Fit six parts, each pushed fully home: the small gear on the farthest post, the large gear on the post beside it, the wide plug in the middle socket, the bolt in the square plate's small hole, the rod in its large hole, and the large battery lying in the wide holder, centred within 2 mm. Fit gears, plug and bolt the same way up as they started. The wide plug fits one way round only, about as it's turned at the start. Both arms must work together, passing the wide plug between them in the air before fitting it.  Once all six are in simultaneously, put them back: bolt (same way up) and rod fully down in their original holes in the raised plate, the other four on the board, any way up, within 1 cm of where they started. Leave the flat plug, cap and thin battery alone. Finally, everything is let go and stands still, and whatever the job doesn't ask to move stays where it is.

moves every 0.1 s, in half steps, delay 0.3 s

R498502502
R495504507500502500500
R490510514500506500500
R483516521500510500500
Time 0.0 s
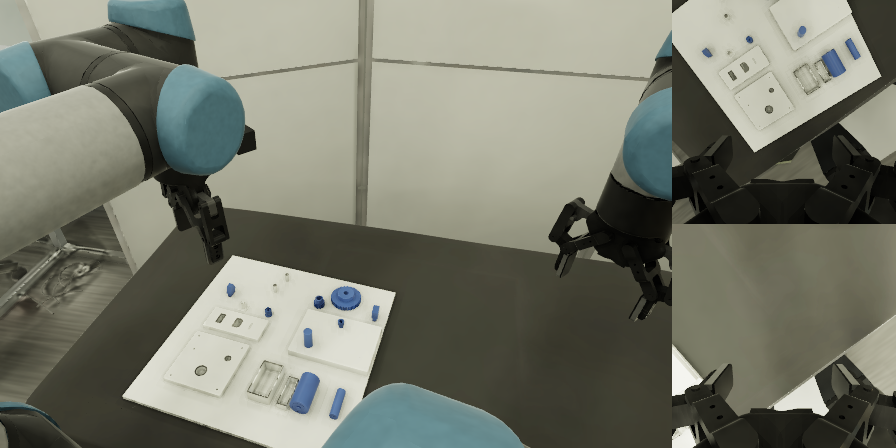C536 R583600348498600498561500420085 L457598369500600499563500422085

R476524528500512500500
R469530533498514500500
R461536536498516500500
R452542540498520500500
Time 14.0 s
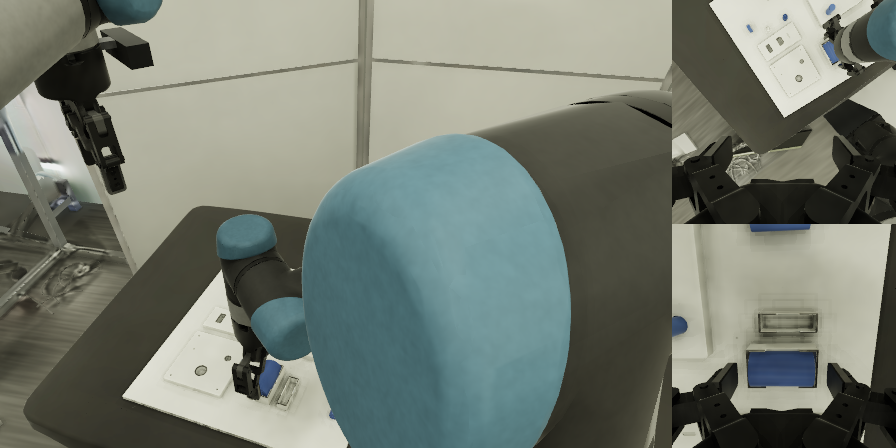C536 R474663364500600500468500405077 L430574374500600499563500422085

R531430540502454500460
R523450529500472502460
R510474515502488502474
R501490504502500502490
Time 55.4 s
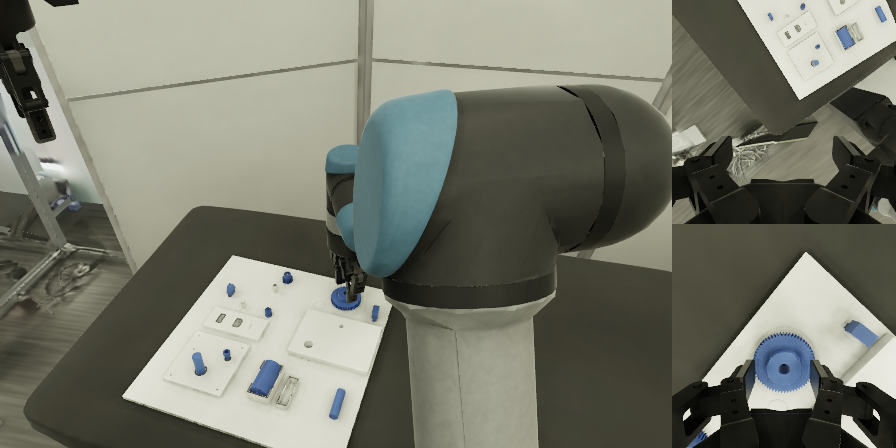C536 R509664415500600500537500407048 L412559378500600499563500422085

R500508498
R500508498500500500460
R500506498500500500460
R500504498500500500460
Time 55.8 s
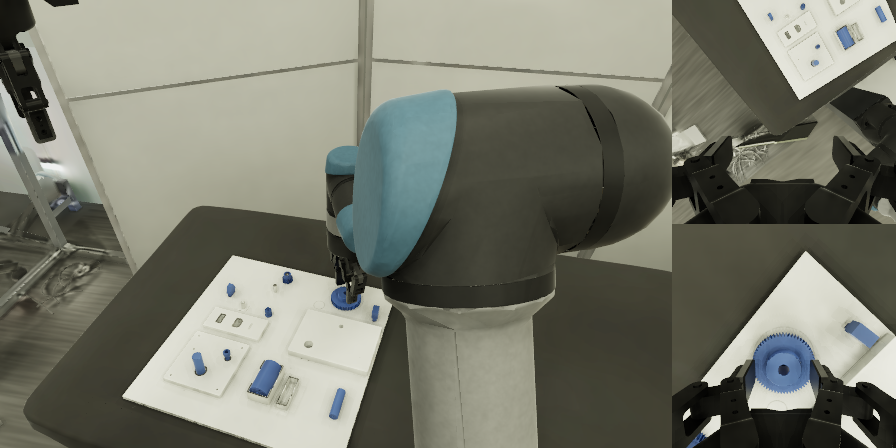C536 R509665415500600500537500407048 L412559378500600499563500422085

R500502500500500500469
R500498500500500500469
R500498500500500500469
hold
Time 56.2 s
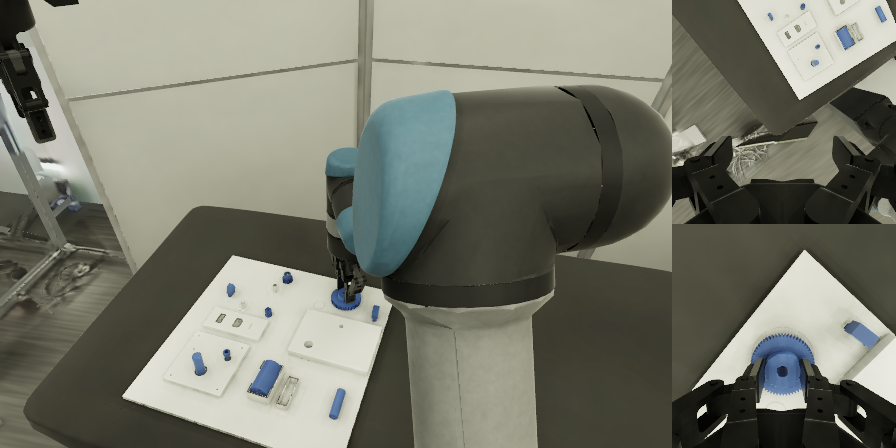C536 R509665415500600500537500407031 L412559378500600499563500422085

hold
hold
hold
hold
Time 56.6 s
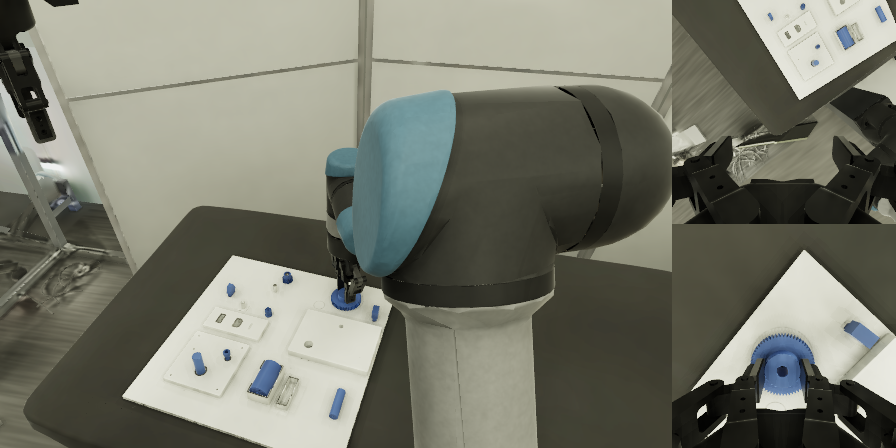C536 R509665415500600500537500407031 L412559378500600499563500422085

hold
R500496500
R500496500
R500492500
R500488500
R488466502500484500490
R475448506500468500490
R459432509500468500490
R451434510500480500490
R465454508502492500490
R483478505
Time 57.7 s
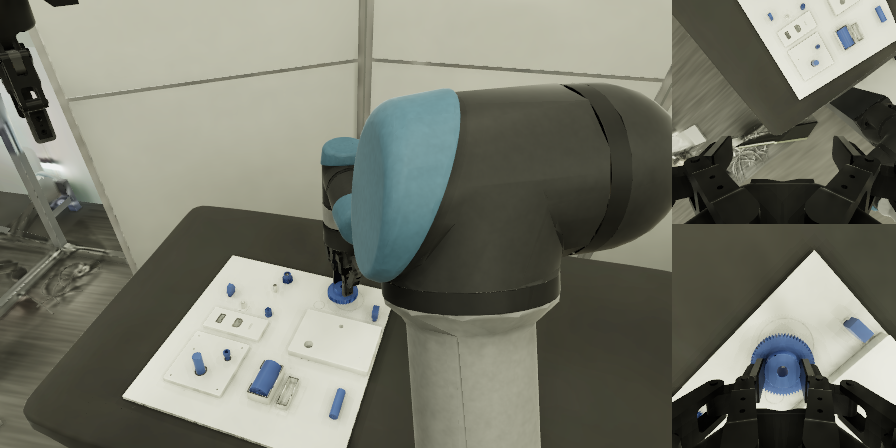C536 R505658415500600499550499413031 L412559378500600499563500422085

R498494500
hold
hold
hold
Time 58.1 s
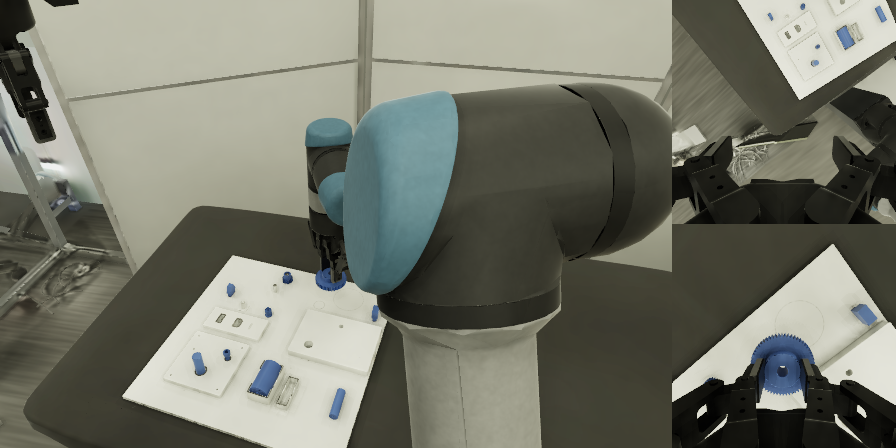C536 R501653416500600500552499415031 L412559378500600499563500422085

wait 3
R465508510
R387526528
R315546535
R324550524
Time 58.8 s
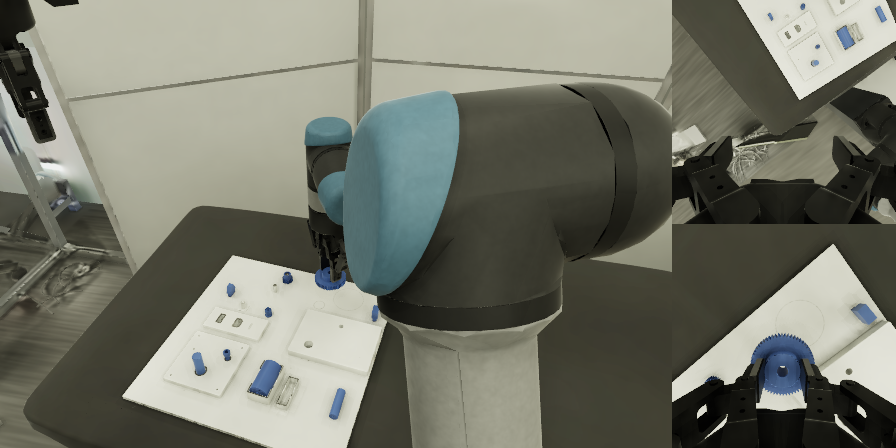C536 R500652416500600500552500415031 L412559378500600499563500422085

R404534507
R476516500
R502508500
R502508500
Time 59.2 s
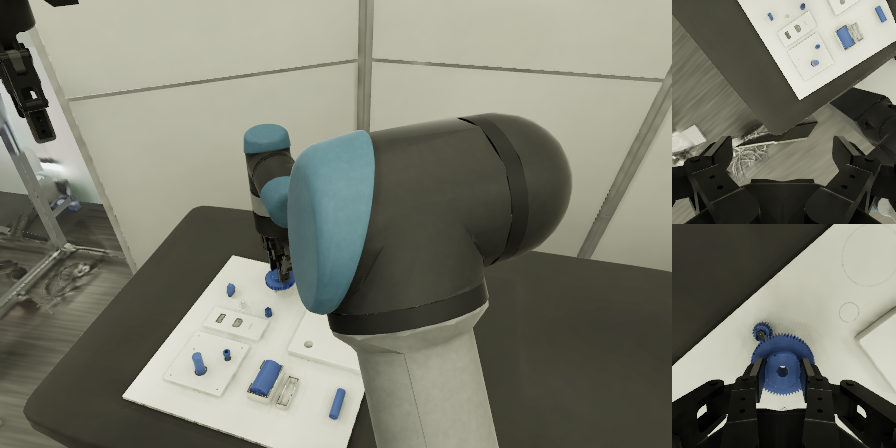C536 R473658421500600501553500415031 L412559378500600499563500422085

R502506500
R500504500
hold
hold
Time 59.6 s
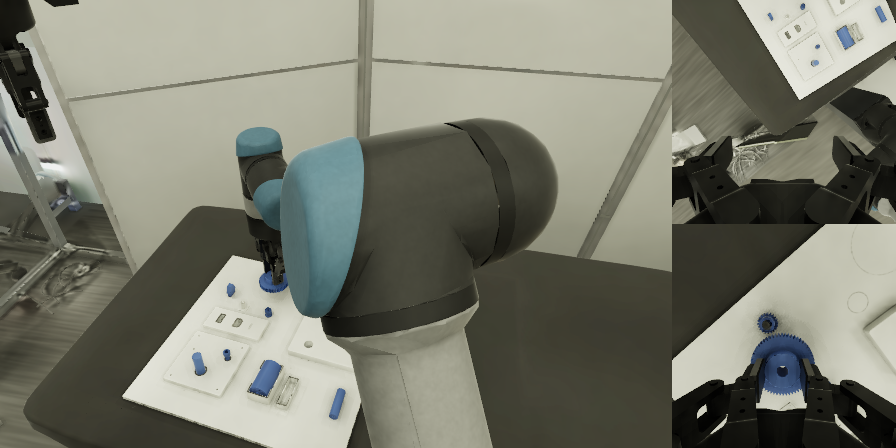C536 R472659421500600500553500415031 L412559378500600499563500422085

hold
hold
R502504500498500502490 L500500500500500500460
R502506500497500505490 L500500500500500500460
R502506500 L500500500500500500460
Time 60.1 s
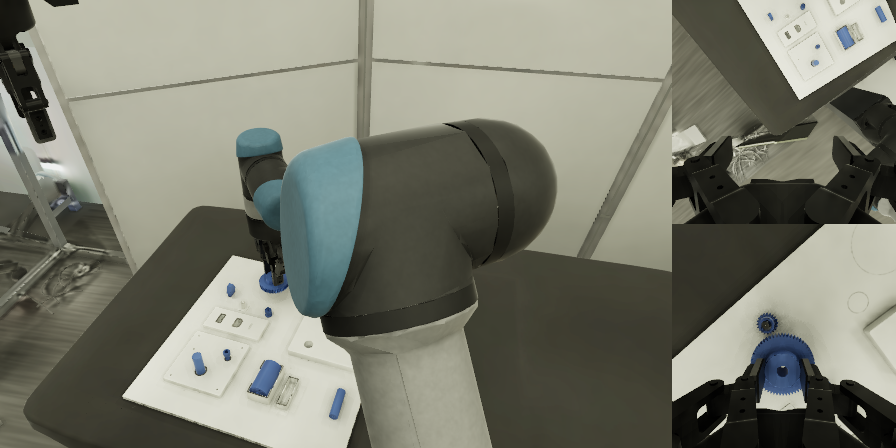C536 R472659421501600500553500415031 L412559378500600499563500422085

R500508498 L500500500500500500460
R500506500 L500500500500500500475
R500508500 L500500500500500500486
R500506498
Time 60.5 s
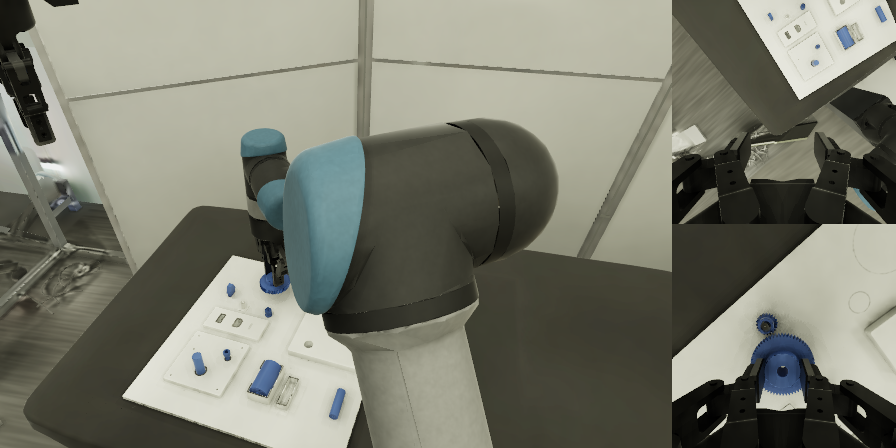C536 R472660421499600499553500415031 L412559378500600499563500422044

R500506498
R500506498
R500506500
R500508500
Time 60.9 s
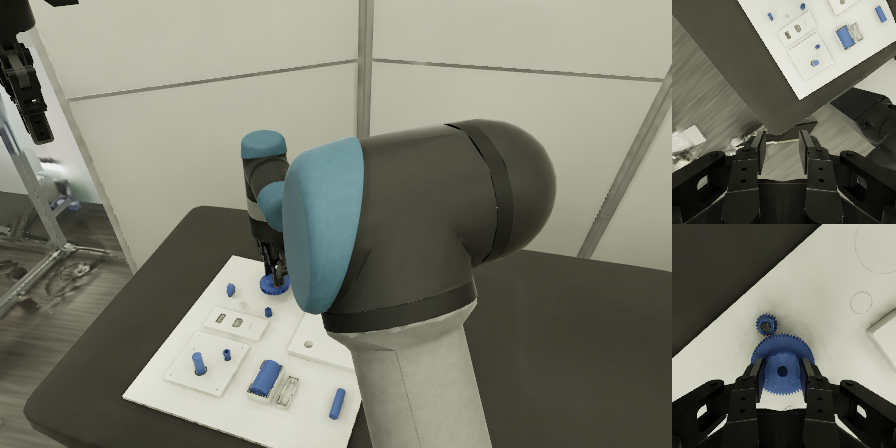C536 R472661421499600499552500415031 L412559378500600499563500422030

R500508498
R500508498
R500508498
R498508500500494500490
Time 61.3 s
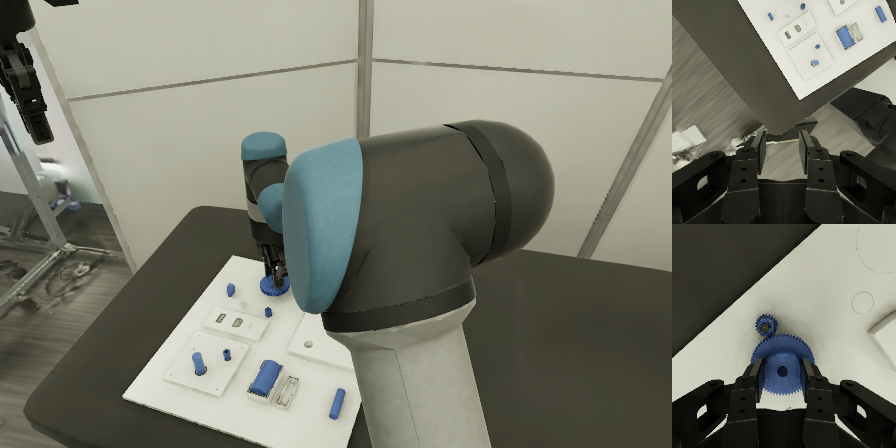C536 R472662421499600499552499415031 L412559378500600499563500422030

R498506500500490500490
R500506500500488500490
R500504498500488500490
R500504498500486500490
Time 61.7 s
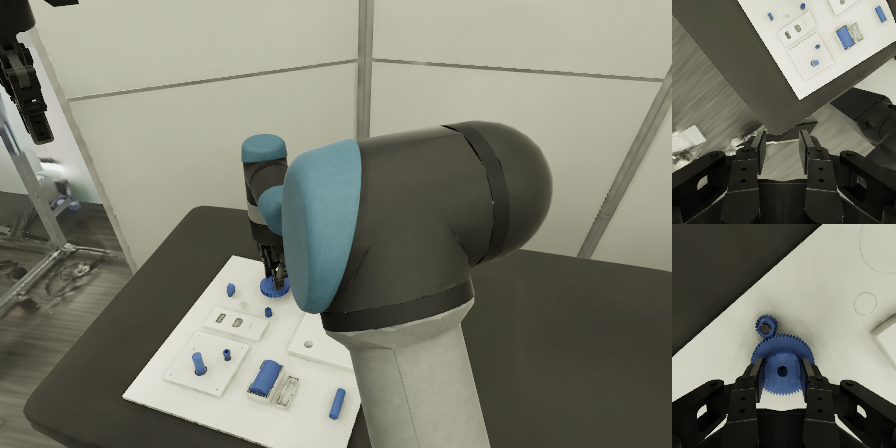C536 R472663421499600498554500416031 L412559378500600499563500422030

R500504498500486500490
R500506498500488500490
R498506498500488500490
R500506498500488500490
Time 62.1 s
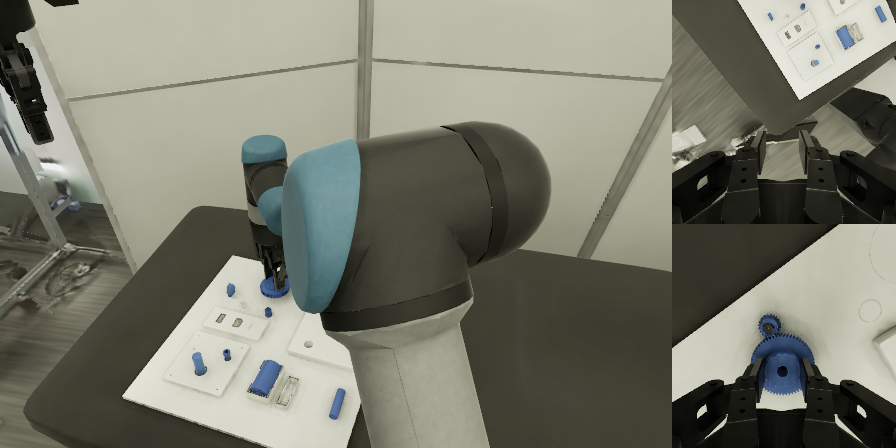C536 R472663421499600498561500420031 L412559378500600499563500422030

R500504498500486500490
R500506498500490500490
R500506498
R500506498
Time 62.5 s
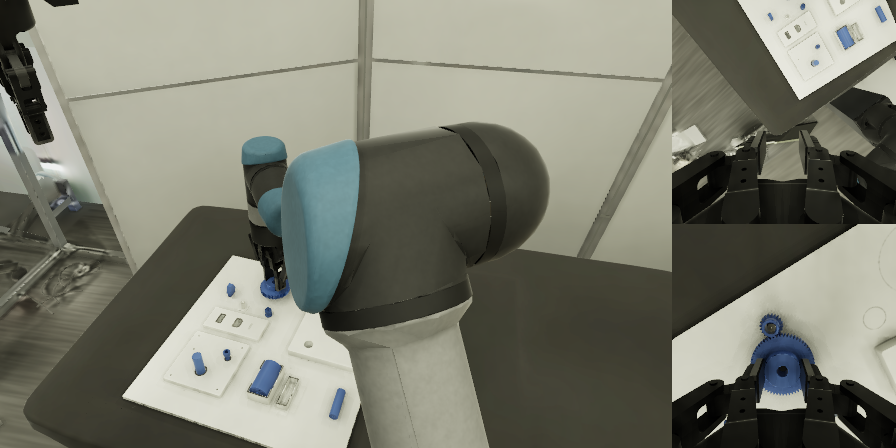C536 R472664421499600498566500425031 L412559378500600499563500422030

R500506498
R499508496
R500506498
R500504498
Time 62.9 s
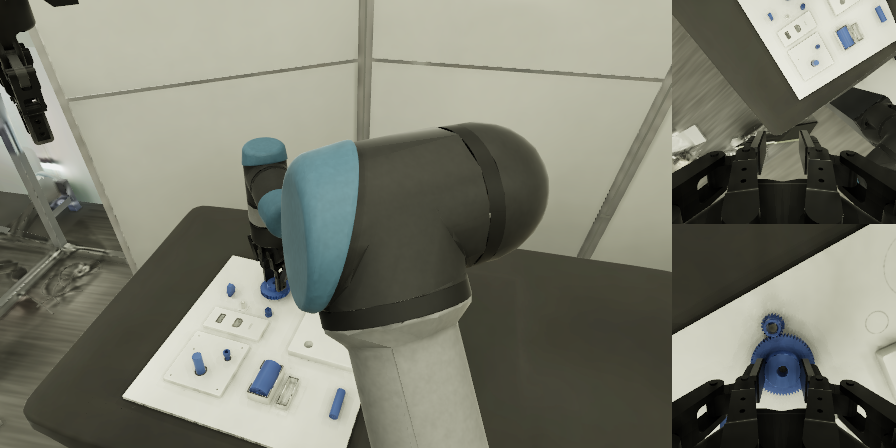C536 R472664421499600498569500427031 L412559378500600499563500422030

R498504500
R498504500
R498504500
hold
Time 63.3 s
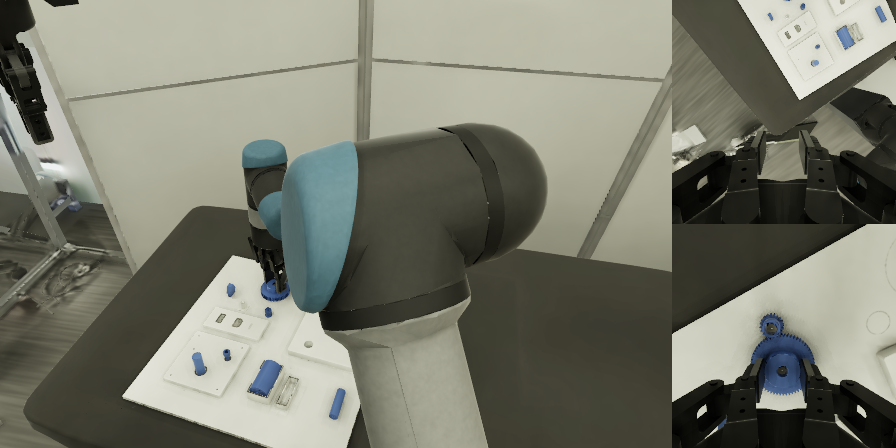C536 R472665421499600498569500427031 L412559378500600499563500422030

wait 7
R500500498500500500517
R500500498500500500517
R500498498500500500517
R500498498500500500509
R500490498
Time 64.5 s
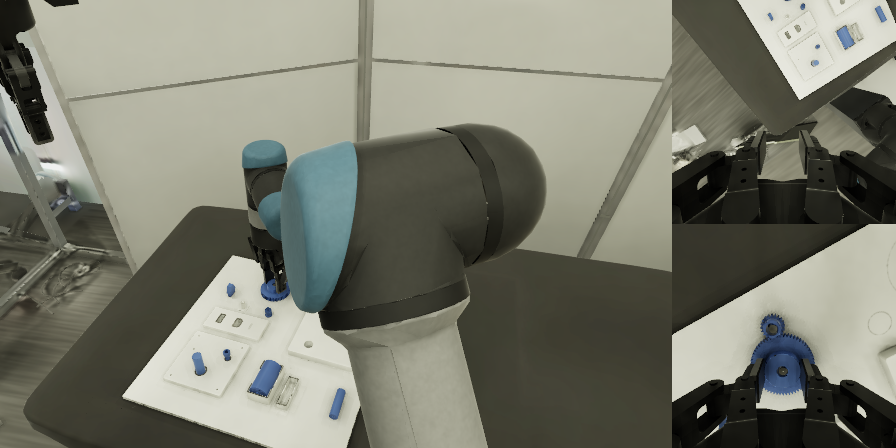C536 R472665421499600498569500427038 L412559378500600499563500422030

R500482498
R500478500513492492500
R502478502526484486500
R504478501535478480500
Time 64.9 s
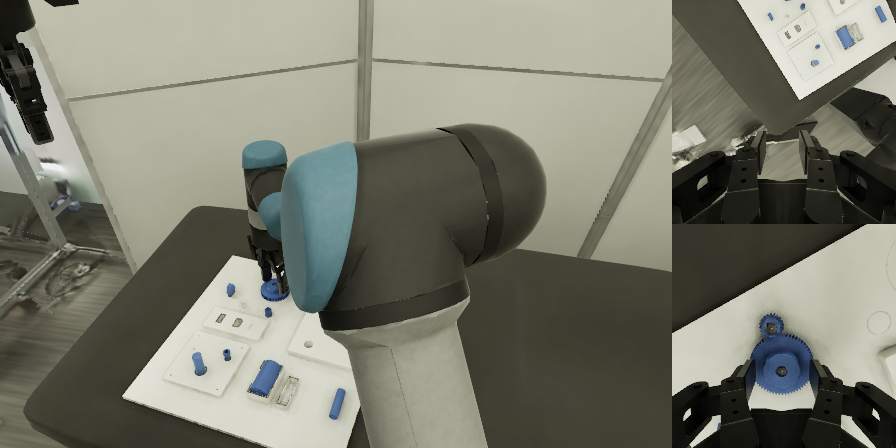C536 R472665421499600498569499427048 L412559378500600499563500422030

R504478501535478480500
R504476501535478480500
R504476501535478480500
R506474499535478480500
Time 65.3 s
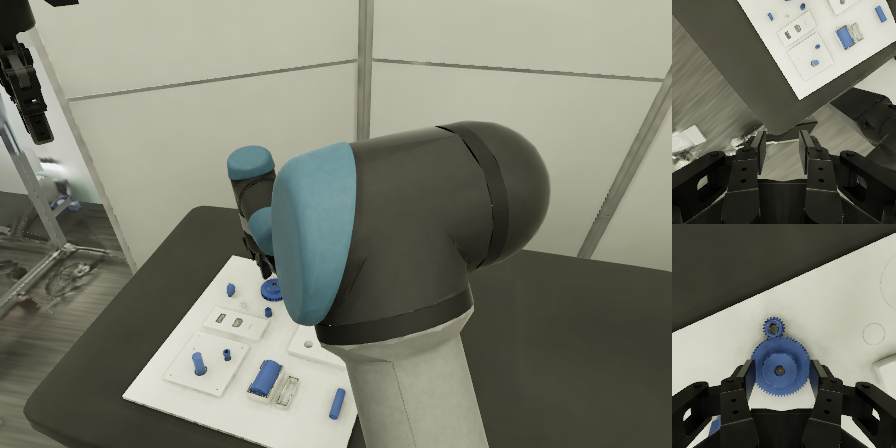C536 R473663421509598516577504436048 L412559378500600499563500422030

R506476499537478480500
R508476499535478480500
R508476499535478480500
R508476497535478480500
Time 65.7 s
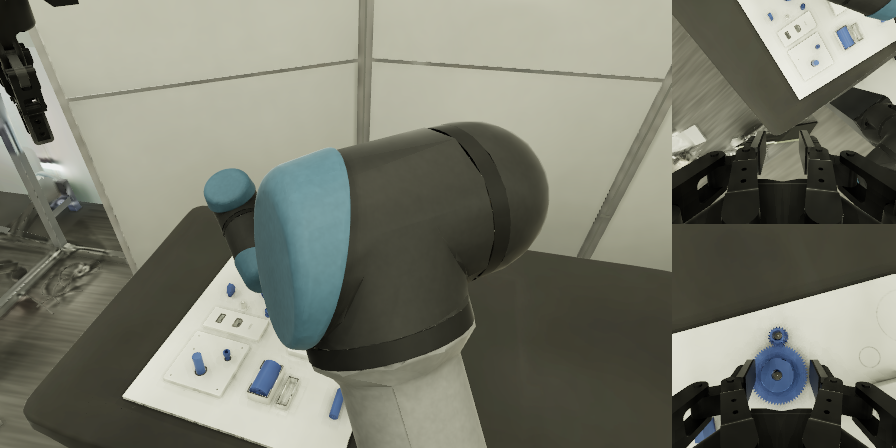C536 R474661421517591539585506448048 L412559378500600499563500422030

R508478497535478480500
R507482495535478478500
R508484497533478479500
R507488495526484484482
